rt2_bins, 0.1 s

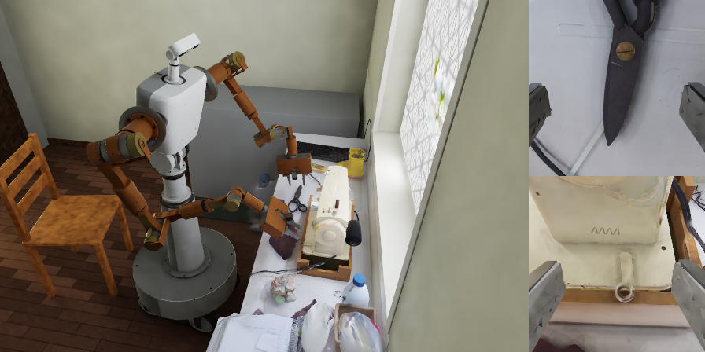R 526 -142 136, 80 16 -57, 18 -98 -2, 47. L 419 236 87, 14 6 -99, -97 -21 -15, 57. Camera 791 -1241 1163, -28 78 -56, 94 34 0

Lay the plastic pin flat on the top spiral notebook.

0 129 129 125 128 128 128 120 129 121 126 133 132 121 84
